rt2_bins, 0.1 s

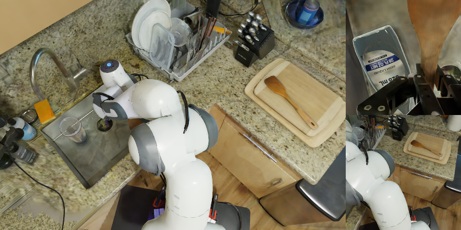R 494 346 27, -2 -1 -100, -72 69 1, 21. Camera 1 32 1081, 44 8 -90, 18 -98 0

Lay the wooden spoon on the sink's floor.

0 124 134 118 128 128 127 254
